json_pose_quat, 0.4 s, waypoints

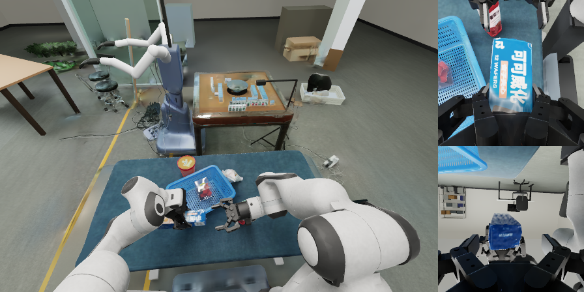R 308 14 243, -13 99 -11, -99 -13 -4, 85. L 310 128 254, 1 -47 -88, -100 -2 0, 50. Camera -45 18 1063, 69 -5 -72, -7 -100 0
{"right": {"position": [0.308, 0.014, 0.243], "rotation": [0.450, -0.571, 0.480, 0.490], "gripper": 0.085}, "left": {"position": [0.310, 0.128, 0.254], "rotation": [0.170, 0.693, -0.679, 0.172], "gripper": 0.050}}

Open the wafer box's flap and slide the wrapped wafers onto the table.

{"right": {"position": [0.310, 0.037, 0.241], "rotation": [0.457, -0.570, 0.473, 0.492]}, "left": {"position": [0.311, 0.126, 0.258], "rotation": [0.172, 0.695, -0.676, 0.173], "gripper": 0.010}}
